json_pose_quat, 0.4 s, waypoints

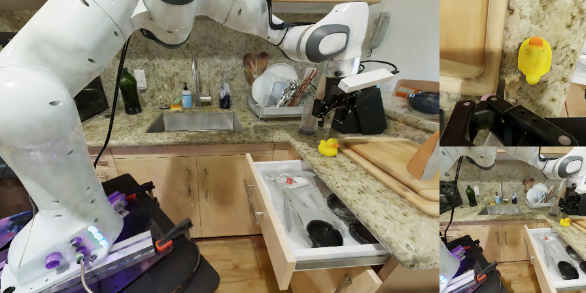R 735 -298 128, 19 -8 -98, -81 55 -20, 87. Camera 26 -439 346, 62 63 -46, 71 -70 0
{"arm": {"position": [0.735, -0.298, 0.128], "rotation": [0.065, -0.467, 0.878, -0.080], "gripper": 0.087}}

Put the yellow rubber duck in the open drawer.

{"arm": {"position": [0.749, -0.307, 0.021], "rotation": [0.069, -0.446, 0.889, -0.077], "gripper": 0.088}}
